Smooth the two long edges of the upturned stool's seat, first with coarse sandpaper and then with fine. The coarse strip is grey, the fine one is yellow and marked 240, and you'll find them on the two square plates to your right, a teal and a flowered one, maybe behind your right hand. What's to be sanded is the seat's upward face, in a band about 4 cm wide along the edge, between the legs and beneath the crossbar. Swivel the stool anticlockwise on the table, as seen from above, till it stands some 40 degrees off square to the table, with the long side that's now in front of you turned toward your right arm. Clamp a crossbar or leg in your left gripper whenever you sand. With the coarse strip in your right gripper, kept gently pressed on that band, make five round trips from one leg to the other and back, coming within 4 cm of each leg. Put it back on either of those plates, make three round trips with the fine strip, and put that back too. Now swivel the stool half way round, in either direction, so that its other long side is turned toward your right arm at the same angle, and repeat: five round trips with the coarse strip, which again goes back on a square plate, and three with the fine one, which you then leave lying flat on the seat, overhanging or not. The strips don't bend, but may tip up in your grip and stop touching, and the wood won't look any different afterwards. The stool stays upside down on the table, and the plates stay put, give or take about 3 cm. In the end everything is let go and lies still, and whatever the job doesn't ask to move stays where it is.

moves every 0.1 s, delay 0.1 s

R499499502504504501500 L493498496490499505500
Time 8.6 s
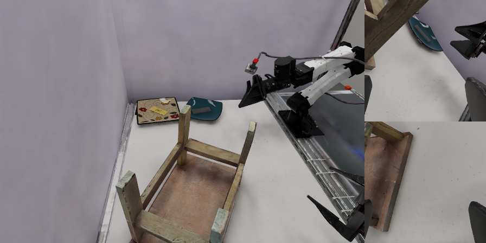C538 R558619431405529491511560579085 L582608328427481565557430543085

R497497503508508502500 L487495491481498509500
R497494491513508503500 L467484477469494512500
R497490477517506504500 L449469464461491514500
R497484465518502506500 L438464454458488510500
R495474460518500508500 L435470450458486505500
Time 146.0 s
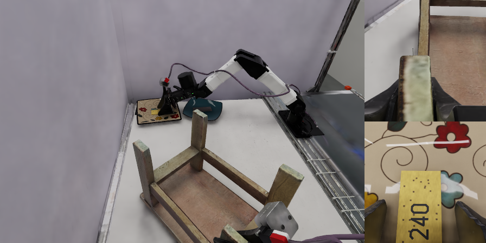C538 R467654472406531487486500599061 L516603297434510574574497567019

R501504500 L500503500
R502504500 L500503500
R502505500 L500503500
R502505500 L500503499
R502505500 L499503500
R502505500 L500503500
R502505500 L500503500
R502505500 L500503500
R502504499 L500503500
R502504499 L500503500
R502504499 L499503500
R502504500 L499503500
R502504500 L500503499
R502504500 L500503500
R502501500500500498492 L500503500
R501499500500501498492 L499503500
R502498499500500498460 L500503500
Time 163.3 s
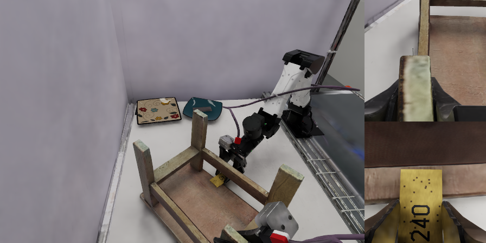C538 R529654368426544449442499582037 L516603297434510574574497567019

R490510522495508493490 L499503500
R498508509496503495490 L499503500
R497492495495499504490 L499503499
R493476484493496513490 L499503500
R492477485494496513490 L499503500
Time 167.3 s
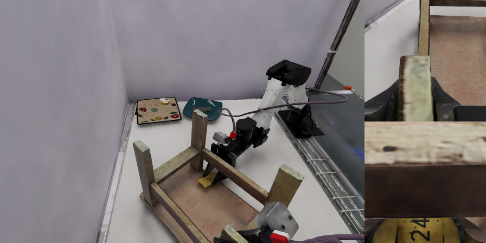C538 R520650362424514437436503577037 L516603297434510574574497567019

R503506490502497498531 L499503500
R501502492501498499505 L499503500
R499497494 L500503500
R498497497 L499503499
R498497499 L499503500
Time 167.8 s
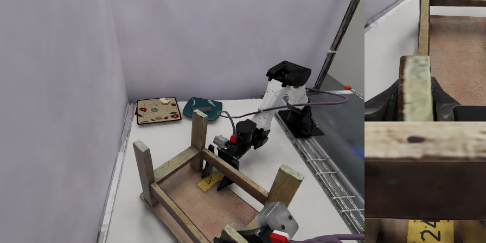C538 R521652360426517435434503575067 L516603297434510574574497567019

R498497500 L499503500
R499498500 L500503500
R499498500 L499503500
R499498500 L499503500
R499498500 L499503500
R499498500 L499503500
L500503500
L499503500
L499503500
L499503500
L499503499
L499503500
L499503500
R499494499498500502500 L499503500
R498489498497500504500 L499503500
R503487503497499504500 L499503500
R509486508497499504500 L500503500
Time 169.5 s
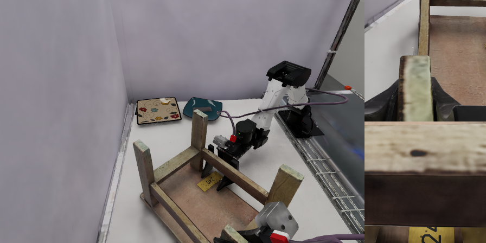C538 R521651360426516435434503575067 L516603297434510574574497567019

R523484520498499503500 L499503500500499498540
R536482533 L499503500500499498540
R546468542 L499502500500499499538
R548457546497500503500 L497487510497503507505
R547452548496500504500 L502471510496506512500
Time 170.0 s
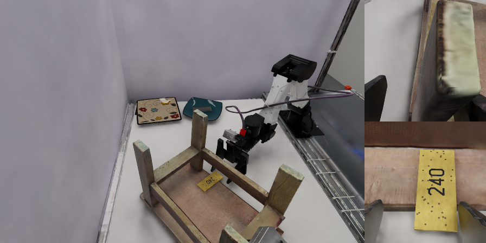C538 R532650368427518434433503574067 L517611291430517569568486572058

R547453549497500504500 L507466504496506512500
R539463545498501503500 L520455487496505512500
R535474540 L533445475496505512500
R525491530 L540436466496505512500
R520505526503501496500 L541431466496506513500
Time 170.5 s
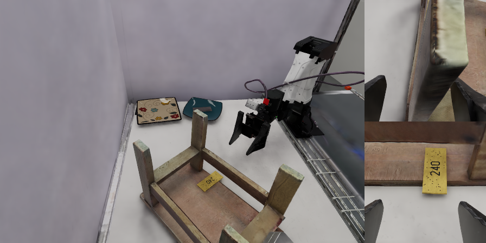C538 R548630382426507433433502574067 L521608287430517569567485572059

R512513519504501495500 L536437478496508512500
R508516514504501494500 L533448488497509509500
R506514511503501495500 L526461497498509508500
R505512510503501496500 L521468501499508507500
R504510510502501497500 L514476506499507507500
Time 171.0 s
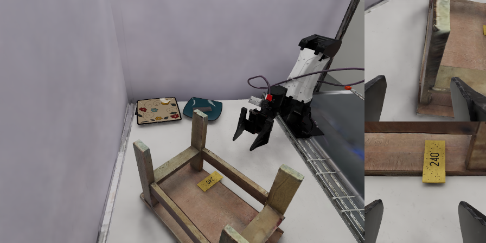C538 R551630385427509433433502574067 L531593274429516569568490573059

R504509510502501497500 L509479507499507507500
R504508509502501498500 L505479507498506509500
R503505505 L503477506498506510500
R502503502 L502479505498505510500
L502479505498505510500
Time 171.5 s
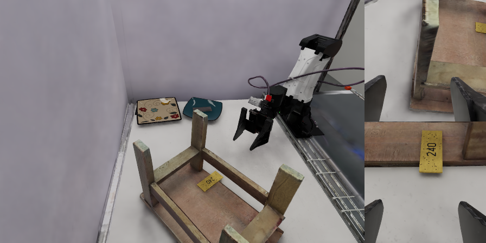C538 R552632387426512434433502575067 L534593275431516570569488571059

L501480504498504509500
L500482502498503508500
L500485501497502506500
L501489501498501504500
L501494501
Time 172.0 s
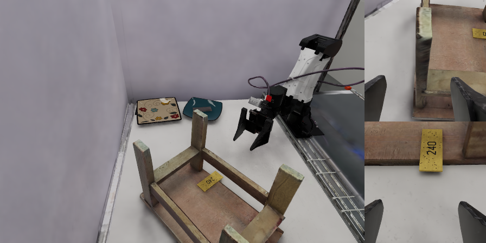C538 R552632387426512434433502574067 L534589276433512573573494568059

L502500501
L501504500
L500505499
L500506499
L500506499
L500506499
L500506499
L500506499
L500506500
L500505500
L500505500
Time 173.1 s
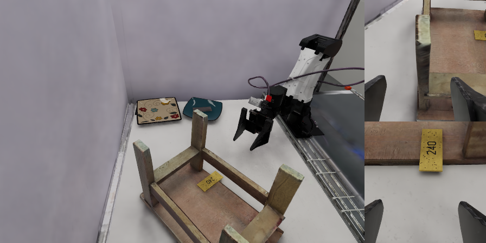C538 R552632387426512434433502574067 L534587276433511573573496568059

L499503500
L499502500
L499502499
hold
hold
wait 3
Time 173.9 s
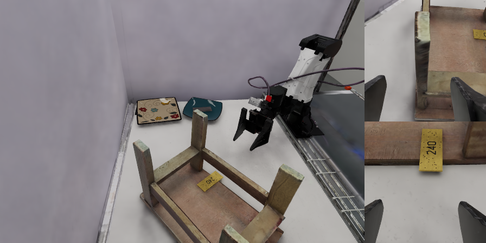C538 R552632387426512434433502574067 L534587276433512573573495568059

done
